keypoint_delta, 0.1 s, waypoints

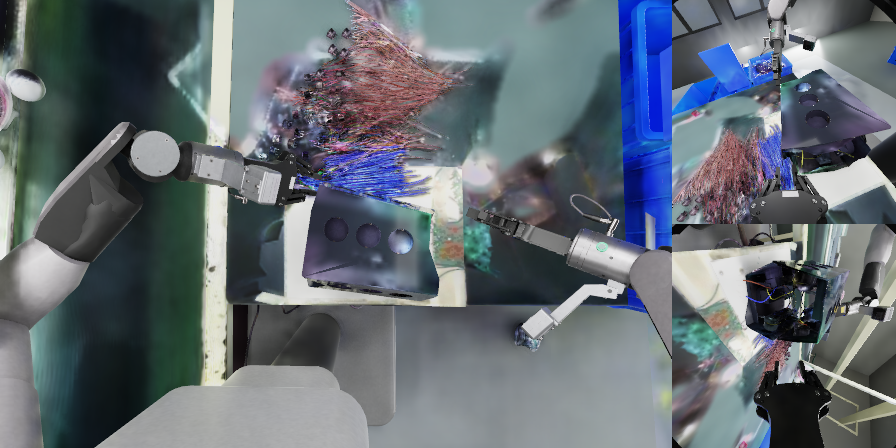R 197 670 53, -77 51 38, -51 -86 10, 36. L -80 699 113, 77 64 -6, -25 21 -95, 22. Camera 848, -6 100 6, 100 6 0

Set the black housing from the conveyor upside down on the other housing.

R501501500500502499496494500 L473474504489510462509493538
